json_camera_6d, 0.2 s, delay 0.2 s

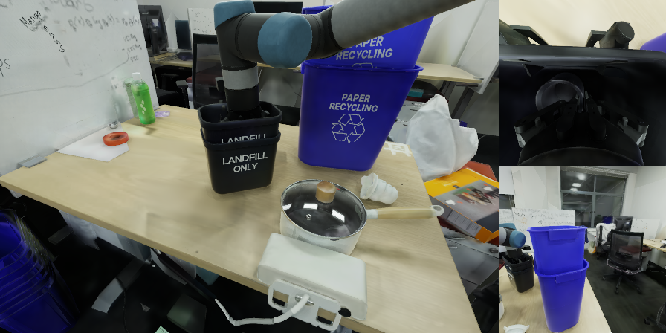R -5 -58 595, 8 79 61, 95 -24 18, 9. Camera 406, 1 -83 -55
{"arm": {"position": [-0.005, -0.058, 0.595], "rotation": [-0.288, -0.568, 0.771, 0.954, -0.241, 0.179], "gripper": 0.009}}

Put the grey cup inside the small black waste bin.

{"arm": {"position": [-0.005, -0.057, 0.595], "rotation": [-0.288, -0.568, 0.771, 0.954, -0.241, 0.179], "gripper": 0.028}}
